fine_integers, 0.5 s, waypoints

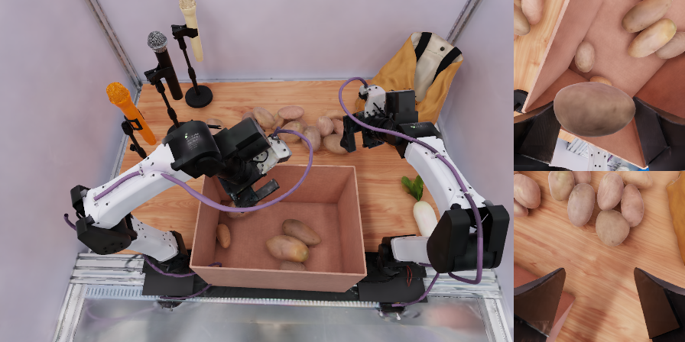R 330 -223 177, 62 37 -69, 41 -91 -12, 91. L 116 90 279, 24 -31 -92, -86 -51 -5, 86. Camera -200 15 947, 48 6 -88, 3 -100 -5
32976,-22301,17684,-26210,-4950,-10682,9107,11576,9028,27891,25403,-14692,5545,8586

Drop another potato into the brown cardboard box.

36432,-23093,14505,-24533,-4096,-13281,9120,8469,7453,19141,25674,-14637,4418,4467
